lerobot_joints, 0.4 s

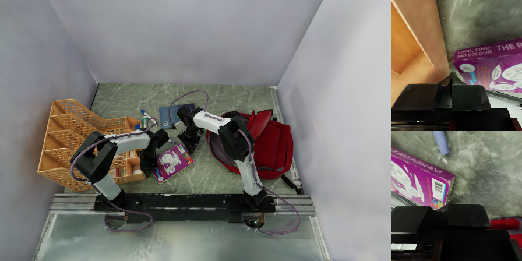R joints 40 127 93 -55 -19 -10, 263 -16 15, -19 26 -95, 74 -59 -31, 0. L joints -38 95 49 -57 -5 -49, 134 186 20, -14 19 -97, 19 -96 -21, 0. Camera -185 -18 960, 52 -2 -85, 0 -100 3
{"right_j1.pos": 40.2, "right_j2.pos": 126.5, "right_j3.pos": 93.2, "right_j4.pos": -54.7, "right_j5.pos": -19.0, "right_j6.pos": -10.1, "right_grip.pos": 0, "left_j1.pos": -37.6, "left_j2.pos": 95.2, "left_j3.pos": 49.4, "left_j4.pos": -57.3, "left_j5.pos": -5.1, "left_j6.pos": -49.1, "left_grip.pos": 0}

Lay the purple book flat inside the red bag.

{"right_j1.pos": 41.4, "right_j2.pos": 126.4, "right_j3.pos": 93.9, "right_j4.pos": -55.0, "right_j5.pos": -23.1, "right_j6.pos": -8.6, "right_grip.pos": 0, "left_j1.pos": -38.2, "left_j2.pos": 95.9, "left_j3.pos": 52.7, "left_j4.pos": -52.2, "left_j5.pos": -3.0, "left_j6.pos": -49.8, "left_grip.pos": 0}
